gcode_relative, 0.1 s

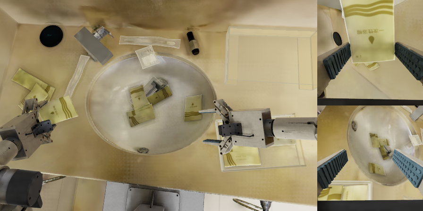R 381 -178 92, 6 70 -72, 94 20 28, 75. L 377 270 103, 53 15 -83, -81 -20 -55, 68. Camera 280 -126 743, 22 11 -97, 10 -99 -9

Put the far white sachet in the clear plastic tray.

T1 G91 G1 X-1.0 Y28.8 Z4.0 A0.9 B-1.7 C0.5 S75.6
T2 G91 G1 X-3.2 Y-5.1 Z1.9 A0.7 B-0.5 C-1.6 S57.2
